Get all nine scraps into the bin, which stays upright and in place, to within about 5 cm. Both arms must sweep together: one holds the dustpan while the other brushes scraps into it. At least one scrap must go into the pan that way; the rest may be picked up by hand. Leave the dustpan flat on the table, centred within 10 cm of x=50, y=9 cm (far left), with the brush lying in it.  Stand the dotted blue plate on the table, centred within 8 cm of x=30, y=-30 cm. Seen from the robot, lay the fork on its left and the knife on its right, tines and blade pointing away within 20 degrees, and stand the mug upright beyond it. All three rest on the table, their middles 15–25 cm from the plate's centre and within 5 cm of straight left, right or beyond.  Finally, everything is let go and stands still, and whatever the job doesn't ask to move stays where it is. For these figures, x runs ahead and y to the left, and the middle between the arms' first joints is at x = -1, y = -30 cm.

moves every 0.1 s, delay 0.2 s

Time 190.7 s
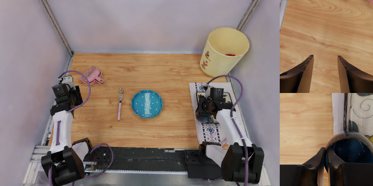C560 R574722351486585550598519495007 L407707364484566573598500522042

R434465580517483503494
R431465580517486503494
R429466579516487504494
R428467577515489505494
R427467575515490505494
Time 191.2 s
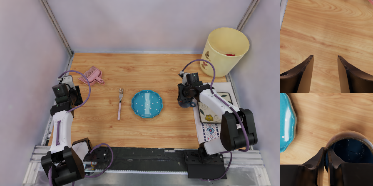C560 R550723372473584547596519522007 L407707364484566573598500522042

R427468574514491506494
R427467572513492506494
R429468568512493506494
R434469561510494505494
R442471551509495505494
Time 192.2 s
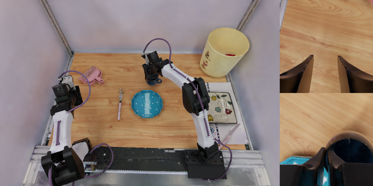C560 R505725409461581544588519544007 L407707364484566573598500522042

R487496516507500504494
R490494516508501505494
R490491517509500505494
R491496516508500505494
R493500512506500504494
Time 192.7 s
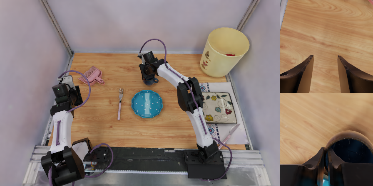C560 R500730413460581543587519545007 L407707364484566573598500522042

R494504510505500503494
R496504508504500502494
R497504506
R498503505502500501529
R499503504501500500529
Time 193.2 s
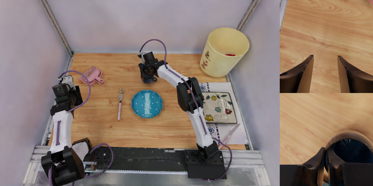C560 R498730415458577548587519546007 L407707364484566573598500522042

R499503504501500500526
R497497505
R497490506503500502500
R497489506503500502500
R497489505503500502500
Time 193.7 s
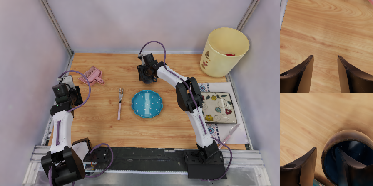C560 R499733415459578546587519545035 L407707364484566573598500522042

R497490505503500502500
R497490505503500502500
R497490505
R498491504
R498491503
R499492503
R499493502
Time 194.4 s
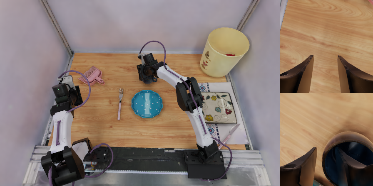C560 R498733416458577547587519546035 L407707364484566573598500522042

R500494501
R500496500
R500497499
R500497499
R501497499
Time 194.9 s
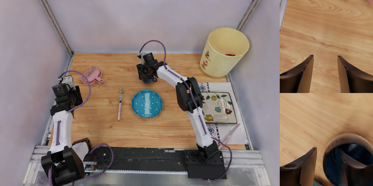C560 R498732416458577548587519546035 L407707364484566573598500522042

R501497499
R501497499
R500498499
R500498499
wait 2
R501502499
R501502499
R501502499
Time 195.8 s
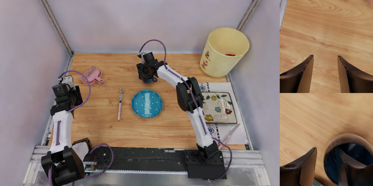C560 R498731417457576549587519546035 L407707364484566573598500522042

R500490498
R500477498
R503463494
R506451492
R507452489
R507458488
R515475482498500498500
R524490476496500496500
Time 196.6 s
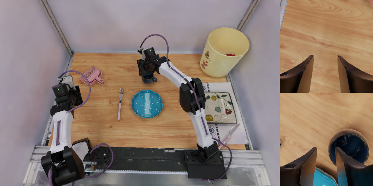C560 R499718415457575550587519546035 L407707364484566573598500522042

R539498464495501495500
R549501455495501494500
R560498451496501494500
R565492454499502495500
R567491453500502495505
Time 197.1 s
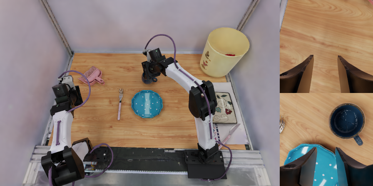C560 R506712403459578547587518546035 L407707364484566573598500522042

R568496450499503495505
R568502448498504494505
R569508446496504493500
R570513444494507493500
R571518441492508492500
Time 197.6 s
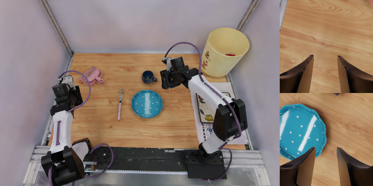C560 R535704380466579550591514540040 L407707364484566573598500522042

R573523439490512492500
R573527438489515492500
R574531438488519493505
R574534437487522493505
R573537436486527494505
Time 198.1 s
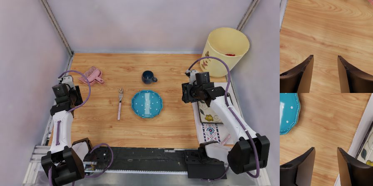C560 R561705359478581555596510525042 L407707364484566573598500522042

R571538435485531495500
R567540432484536497500
R564540431483540499500
R556539433484540501500
R549537437485539503500
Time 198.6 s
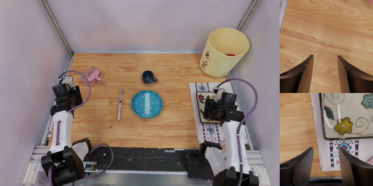C560 R590713337506583555598506481047 L407707364484566573598500522042

R539534445486533504500
R532529452488528505500
R524524462490522505500
R520521469492518504500
R511517481494509504500
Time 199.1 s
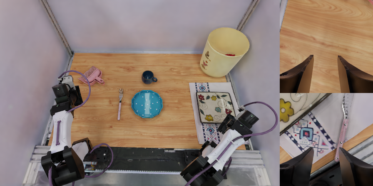C560 R609722317531587538575502434047 L407707364484566573598500522042

R505513489495504504500
R500510494495500504500
R498510496496499505500
R498510495495500505500
R498510495496500505500
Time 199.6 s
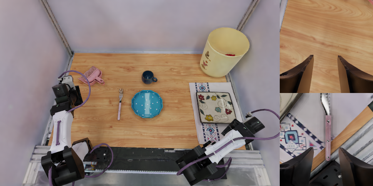C560 R614724312536588532566500425047 L407707364484566573598500522042

R497509495496500505500
R498506496497500503500
R499503498
hold
hold
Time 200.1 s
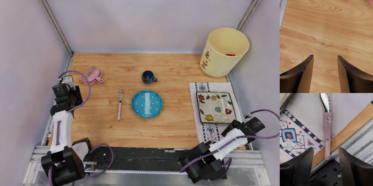C560 R613727311531590529567500426047 L407707364484566573598500522042

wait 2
R504509504
R509517508
R514525512
R519526515
R518520515503501496500
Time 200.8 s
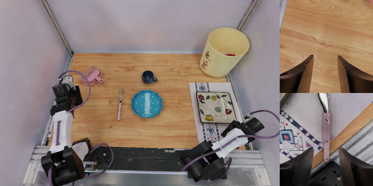C560 R614731310530592527567500425047 L407707364484566573598500522042

R515515513504501495500
R511509510504501495500
R508505509504501495500
R506505507503501497500
R503506506502501498500
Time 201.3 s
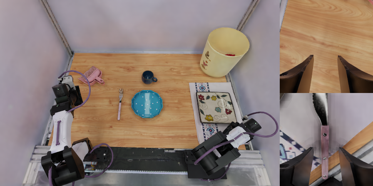C560 R617740312528592526567500426047 L407707364484566573598500522042

R502506505
R501508504
R500507503
R499507502
R497507501
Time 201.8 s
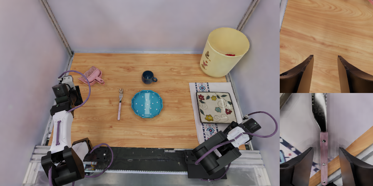C560 R619740314532591528567499425047 L407707364484566573598500522042

R497507501
R496507500500500501492
R496507500500500501492
R496507500500500502484
R494507498499501502484
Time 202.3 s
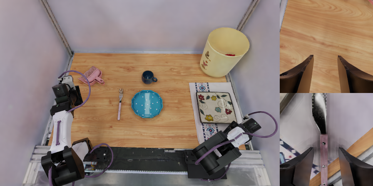C560 R620740314533590529567499425043 L407707364484566573598500522042

R493507497499501503484
R492507496498501503484
R491507495498500504485
R490507495497500504487
R489507495497500505490
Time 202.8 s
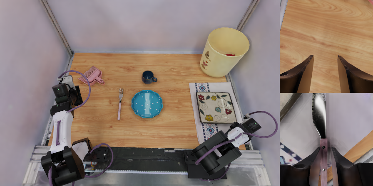C560 R621740315536588530566499425017 L407707364484566573598500522042

R489507494497500505491
R489507494497500505495
R489507494497500505495
R489507494497500505495
R489507494497500505490
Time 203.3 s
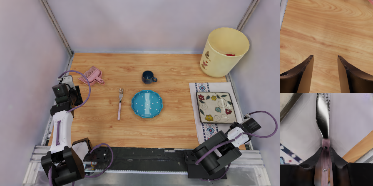C560 R622740315536588530566499425012 L407707364484566573598500522042

R489507494497500505490
R489507494497500505490
R489507494497500505490
R489507494498500505490
R489507494497500505490
R489507495497500505490
R489507495497500505490
R489507494497500505490
R489507494498500505490
R489507494498500505490
R489507494497500505490
R489501495498502505490
R489494495498503505490
R489494494498512505490
R489495494498520506490
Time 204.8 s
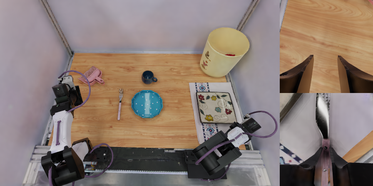C560 R622740315536588530566498425012 L407707364484566573598500522042

R490495494498527506490
R492494494498531505490
R493477494499526505490
R493461493499519504490
R484445510499502502490
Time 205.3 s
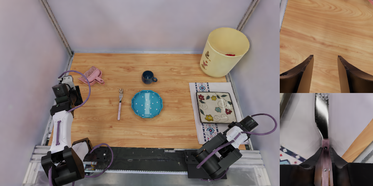C560 R619740315538590522550500413012 L407707364484566573598500522042

R477436529500488500490
R459442547500471500490
R448452552499464502490
R435463545499460501490
R428469539498459501490
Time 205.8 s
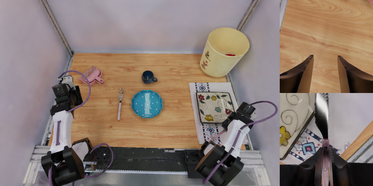C560 R611723325535590527561500421012 L407707364484566573598500522042

R425478538500462500490
R426483541501465500490
R431492549503472500490
R434499557505476500490
R439504563508482501490
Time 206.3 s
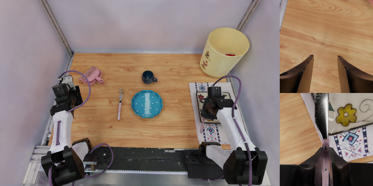C560 R581719341513593535595498469012 L407707364484566573598500522042

R441506565510486501490
R452507559512491503490
R460511553513494503490
R475513539512498503490
R484513529511500503490
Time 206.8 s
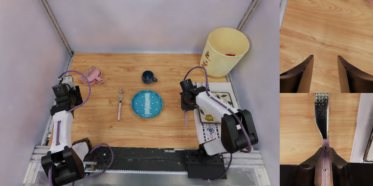C560 R560730356505595532600496496012 L407707364484566573598500522042

R490510522509501503490
R495509515507501502490
R495506514506501502490
R495504513506502502490
R496501511505501502490
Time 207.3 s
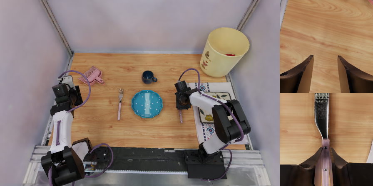C560 R557739361503593537600498498012 L407707364484566573598500522042

R497498509504501501490
R497495507503501501531
R498494505502501501531
R498493505502501501528
R498493505
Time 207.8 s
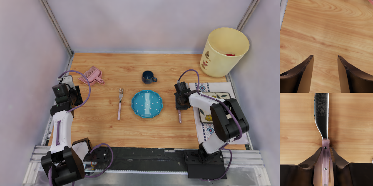C560 R556741363502592539600498497027 L407707364484566573598500522042

R498493505
R498493505
R498493505
R498494505
R498494505
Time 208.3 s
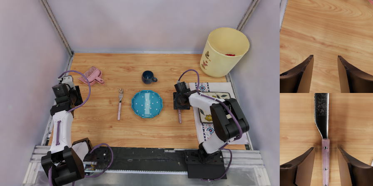C560 R556741363502592539600499497042 L407707364484566573598500522042

R498494505
R499495503
R500497501
hold
hold
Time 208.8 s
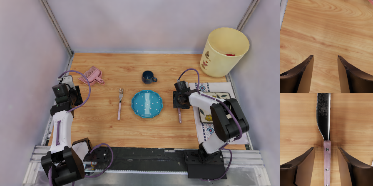C560 R556739365502591541600500497042 L407707364484566573598500522042

hold
hold
R500487499
R500473499
R505451498502500500500
R510437496504500500500
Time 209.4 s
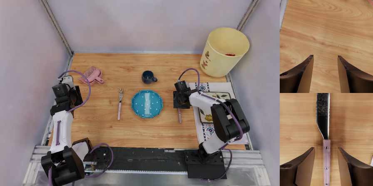C560 R556739364502591541600499496042 L407707364484566573598500522042

R530442491510500499500
R548454487514500498500
R559471486516500496500
R558483486515498495500
R542491491512495496500
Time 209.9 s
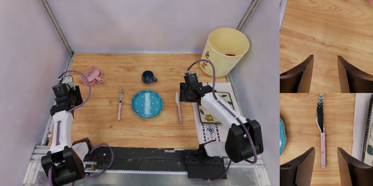C560 R563713365501582557600503494042 L407707364484566573598500522042

R531493498511493498500
R515499503508493499500
R504504505504493500500
R496508505501493500500
R495510505500494500500
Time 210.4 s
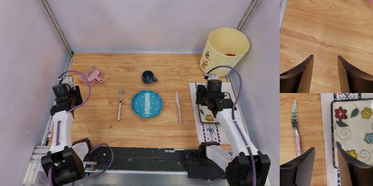C560 R580705360507572569600499491042 L407707364484566573598500522042

R496510505500495501500
R496510505500496501500
R497509504500497501500
R499505503
R500501503
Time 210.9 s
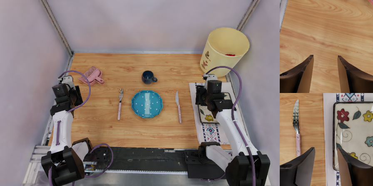C560 R579707361504572570600499495042 L407707364484566573598500522042

hold
hold
hold
R501501498
R501501498
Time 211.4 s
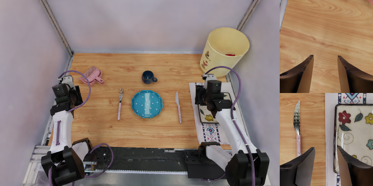C560 R579707362502571570600500497042 L407707364484566573598500522042

R501501498
hold
hold
hold
hold
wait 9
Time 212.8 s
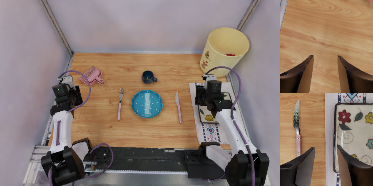C560 R579708362502571570600500497042 L406707364484566573598500522042

done
